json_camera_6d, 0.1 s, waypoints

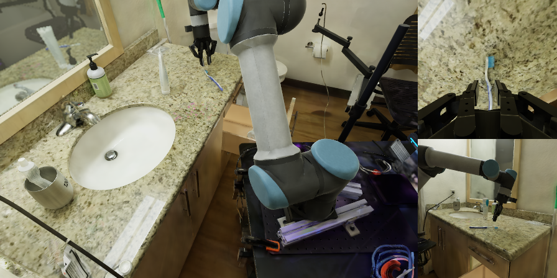R -16 -362 1074, 14 84 52, 90 -33 30, 25. Camera 618, 0 -67 -74
{"arm": {"position": [-0.016, -0.362, 1.074], "rotation": [-0.422, -0.423, 0.802, 0.896, -0.330, 0.297], "gripper": 0.025}}

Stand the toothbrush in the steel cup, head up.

{"arm": {"position": [-0.013, -0.347, 1.082], "rotation": [-0.418, -0.419, 0.806, 0.898, -0.323, 0.298], "gripper": 0.025}}
